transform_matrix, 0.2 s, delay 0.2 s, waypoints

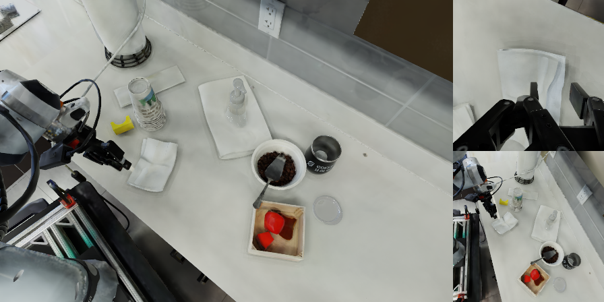R 242 204 57, 29 -58 -77, -47 61 -64, 36. Camera 242 -236 820, 29 33 -90, 75 -66 0
matrix: -0.837 -0.466 0.287 0.242 -0.540 0.614 -0.576 0.204 0.092 -0.637 -0.765 0.057; gripper: 0.036

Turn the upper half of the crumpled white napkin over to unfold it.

matrix: -0.840 -0.452 0.301 0.252 -0.539 0.624 -0.566 0.217 0.068 -0.637 -0.768 0.054
